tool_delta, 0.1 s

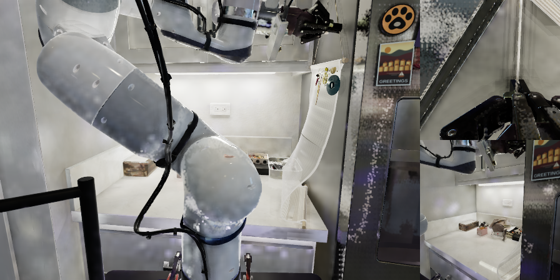R 352 -164 727, 98 17 -13, 2 56 83, 3. Camera 414, 0 21 98, 100 0 0

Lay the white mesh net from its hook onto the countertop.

R489481495501501498497
